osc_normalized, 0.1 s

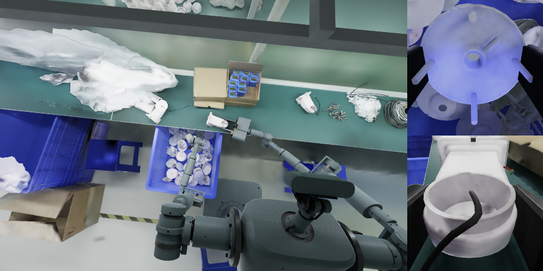R 508 194 440, 23 95 -22, 97 -24 0, 56. L 366 386 168, 0 0 -100, 71 71 0, 71. Camera 220 294 1560, 17 2 -99, 11 -99 0

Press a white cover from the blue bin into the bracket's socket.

[0.000, 0.000, 0.000, 0.000, 0.000, 0.000, 0.63, 0.000, 0.000, 0.038, 0.000, 0.000, 0.000, -0.37]
